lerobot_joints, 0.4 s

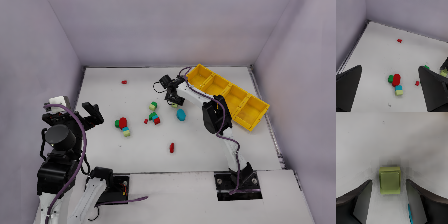R joints 36 140 120 -52 26 56, 455 -34 28, 48 -20 -85, -41 -91 -2, 53. L joints -10 28 62 -41 -20 -12, 191 327 368, 98 17 -11, 19 -97 18, 95. Camera -159 38 931, 51 -2 -86, -2 -100 1
{"right_j1.pos": 35.7, "right_j2.pos": 139.8, "right_j3.pos": 119.8, "right_j4.pos": -52.2, "right_j5.pos": 26.3, "right_j6.pos": 56.2, "right_grip.pos": 56, "left_j1.pos": -10.3, "left_j2.pos": 27.5, "left_j3.pos": 62.3, "left_j4.pos": -41.0, "left_j5.pos": -19.8, "left_j6.pos": -12.0, "left_grip.pos": 100}

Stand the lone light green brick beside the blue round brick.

{"right_j1.pos": 35.7, "right_j2.pos": 140.0, "right_j3.pos": 118.5, "right_j4.pos": -50.7, "right_j5.pos": 26.7, "right_j6.pos": 55.6, "right_grip.pos": 55, "left_j1.pos": -10.3, "left_j2.pos": 27.5, "left_j3.pos": 62.3, "left_j4.pos": -41.0, "left_j5.pos": -19.8, "left_j6.pos": -12.0, "left_grip.pos": 100}
